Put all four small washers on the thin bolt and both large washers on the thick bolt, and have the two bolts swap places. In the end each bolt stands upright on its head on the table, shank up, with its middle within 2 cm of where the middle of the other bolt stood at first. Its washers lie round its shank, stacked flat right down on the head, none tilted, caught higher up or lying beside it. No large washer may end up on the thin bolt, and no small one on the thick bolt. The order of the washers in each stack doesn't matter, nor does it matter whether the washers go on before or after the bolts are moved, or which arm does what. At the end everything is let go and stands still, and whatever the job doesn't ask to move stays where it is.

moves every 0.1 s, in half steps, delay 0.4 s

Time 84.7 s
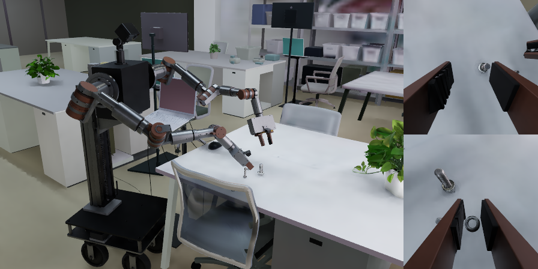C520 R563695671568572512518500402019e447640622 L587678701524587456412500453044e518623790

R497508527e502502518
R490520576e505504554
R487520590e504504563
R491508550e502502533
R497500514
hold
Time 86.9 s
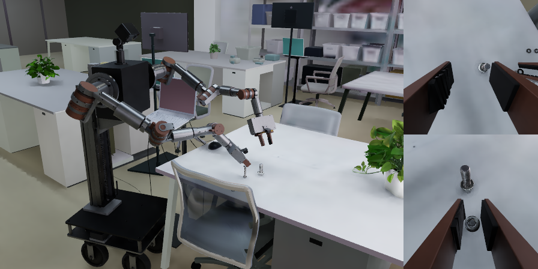C520 R560699684568572512518499402019e447641631 L587678701524587456412500453044e518623790

hold
hold
R501500502
R501498504
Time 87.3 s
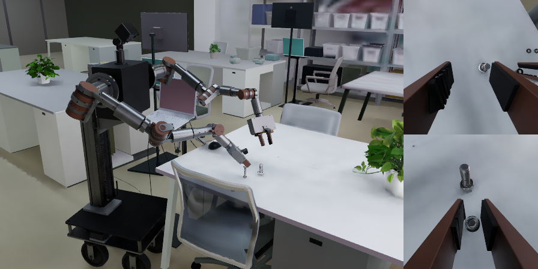C520 R560699684568572512518499402019e447641631 L587678701524587456412500453044e518623790

R503496503
R503498503
R501498504
R501496504
R503496501
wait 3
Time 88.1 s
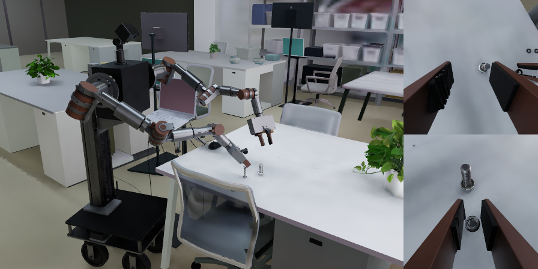C520 R561699685568572512518499402019e447641631 L587678701524587456412500453044e518623790

hold
R500502500
R497504499
R497504497
R499504496
R499504498
R499504498
R499506498
R499506498
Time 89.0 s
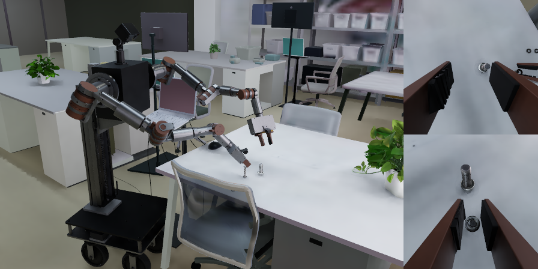C520 R561700685568572512518499402019e447641632 L587678701524587456412500453044e518623790

R498504501
R499502503
R500502504
R501504502
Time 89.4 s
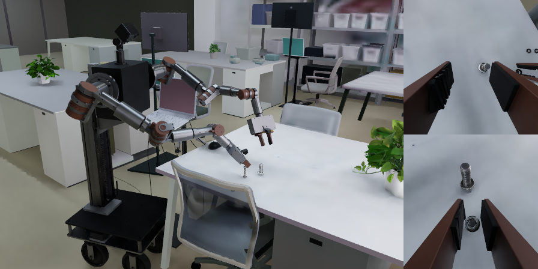C520 R561700685568572512518499402019e447641631 L587678701524587456412500453044e518623790

R500504500
R500504500
R498506501
R498506501
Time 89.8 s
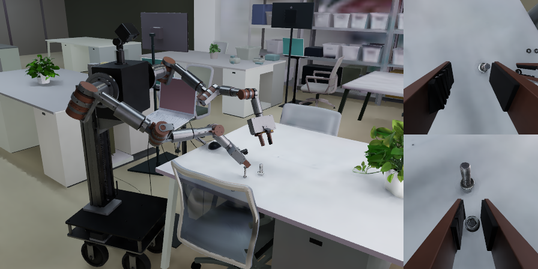C520 R561700685568572512518499402019e447641631 L587678701524587456412500453044e518623790

R500504500
hold
hold
hold
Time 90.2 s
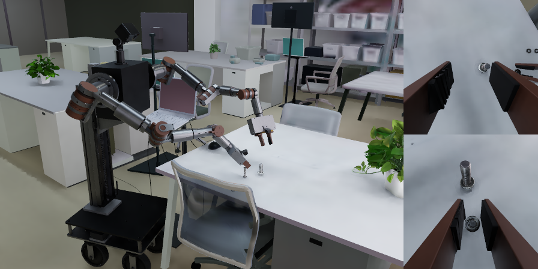C520 R561701685568572512518499402019e447641632 L587678701524587456412500453044e518623790

hold
R500506500
R500512500
R500516500
R500516500
R500516500
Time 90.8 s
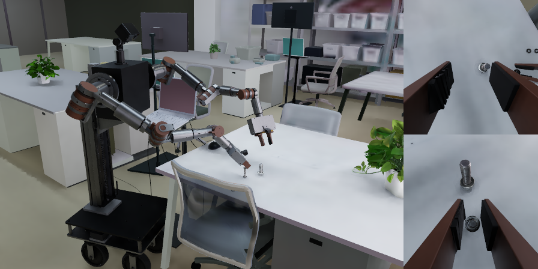C520 R561702685568572512518499402019e447642632 L587678701524587456412500453044e518623790

R500516500
R500516500
R500514500
R498510501
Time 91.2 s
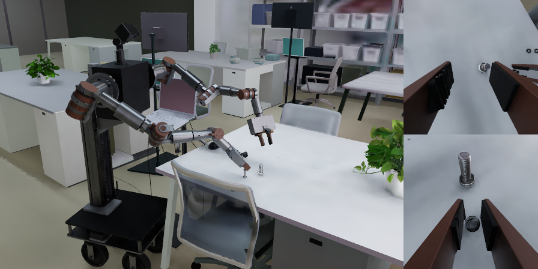C520 R561705685568572512518499402019e447642633 L587678701524587456412500453044e518623790

R498508501
R500504500500500500513
R500500500500500500513
hold
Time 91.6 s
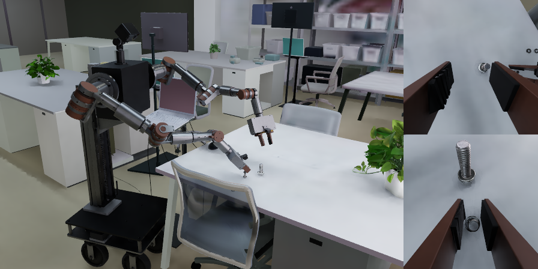C520 R561708685568572512518499402019e446643634 L587678701524587456412500453044e518623790

hold
hold
hold
R501484497
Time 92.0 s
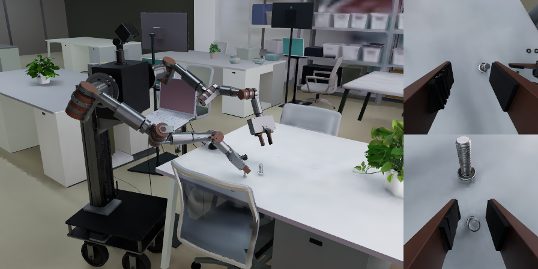C520 R561709685568572512518499402032e446643634 L587678701524587456412500453044e518623790

R500468496
R501456497
R502452499
R500456496
R499464492
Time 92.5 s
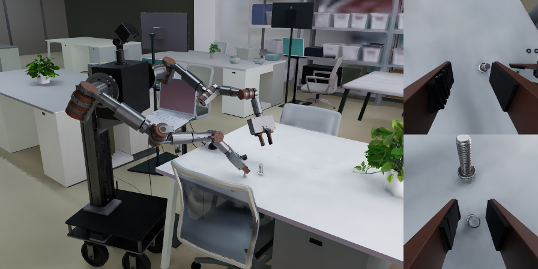C520 R560707685568573512518499402032e446643634 L587678701524587456412500453044e518623790

R494460477
R487450466
R494468477
R502492493
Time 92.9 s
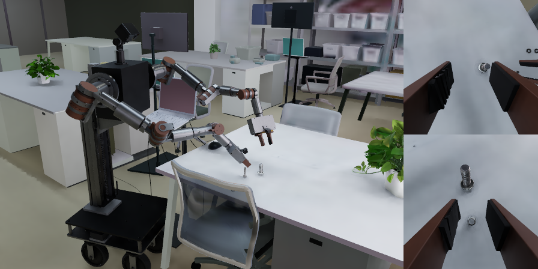C520 R560698684568573512518499402032e447641630 L587678701524587456412500453044e518623790

R500500500
hold
hold
R491530463501500502500e488514473
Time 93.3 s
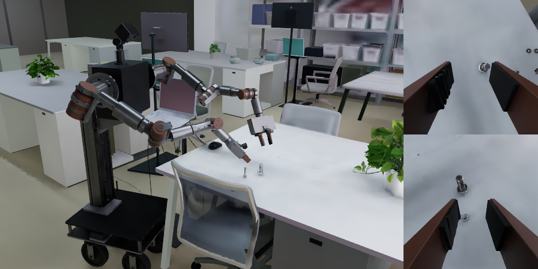C520 R559690679568572512518499402032e447640623 L587678701524587456412500453044e518623790

R465592387500500506500e455544414
R434638326497502510500e426560376
R432618352497502510500e429546396
R464552432e466520455
R491512486
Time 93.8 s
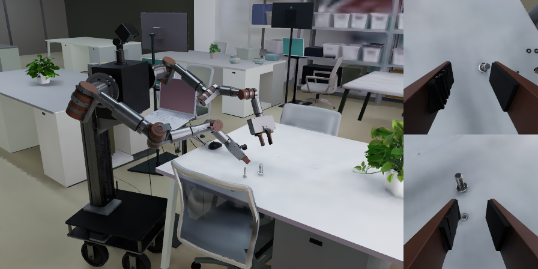C520 R557694675568572514519500402032e445642619 L587678701524587456412500453044e518623790

hold
hold
hold
R503500503e502500506
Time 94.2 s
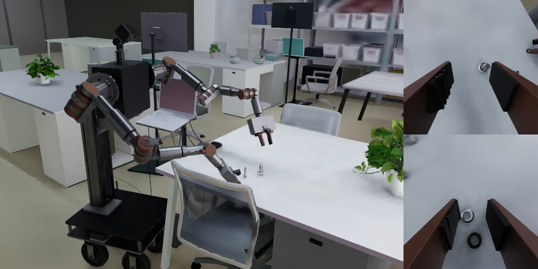C520 R547714651563576511518499402032e434649603 L587678701524587456412500453044e518623790

R509500507e507498512
R510500509e507498514
R505500507e505498507
hold
hold
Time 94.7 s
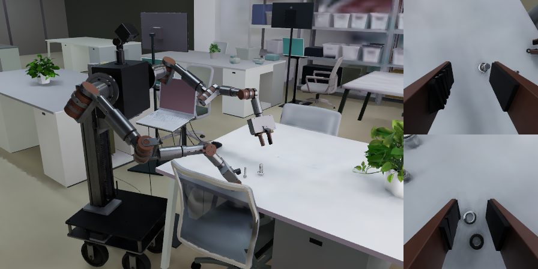C520 R547713652564576512518500402032e435649603 L587678701524587456412500453044e518623790

hold
hold
R499502498
R499504498
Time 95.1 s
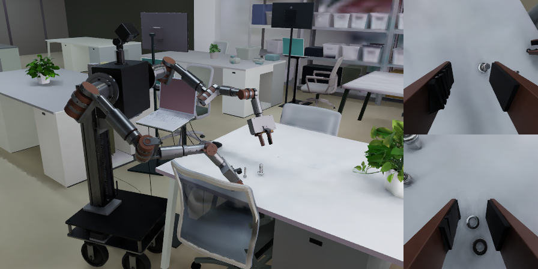C520 R549713653564576512518500402032e436649604 L587678701524587456412500453044e518623790

R499504498
R497504499
R497504499
R499506498
R499506498
R497506497
R497504499
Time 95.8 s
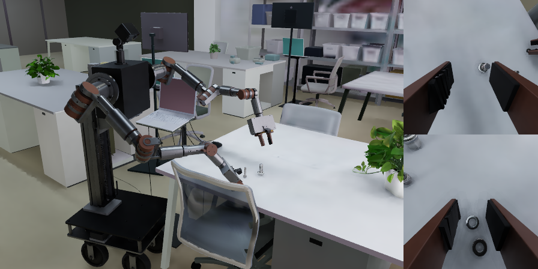C520 R549713653564576512518500402032e435649604 L587678701524587456412500453044e518623790

R497504499
R500504500
R499504503
R500502504
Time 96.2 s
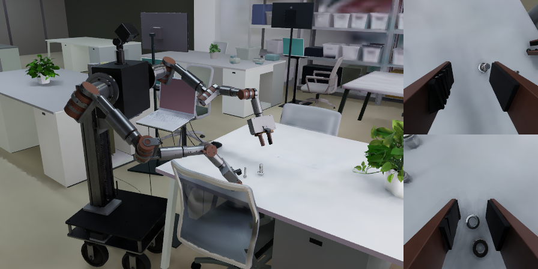C520 R548714653564576512518500402032e435650604 L587678701524587456412500453044e518623790

hold
hold
R500502500
hold
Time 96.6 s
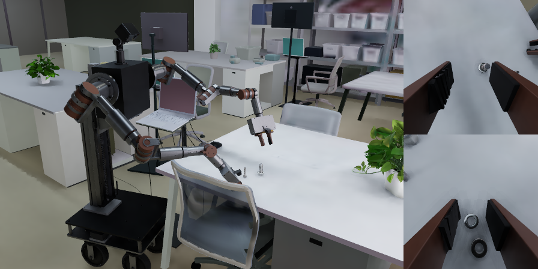C520 R548715652564576512518500402032e435650604 L587678701524587456412500453044e518623790

R500504500
hold
R498504501
hold
R500504500
R500500500
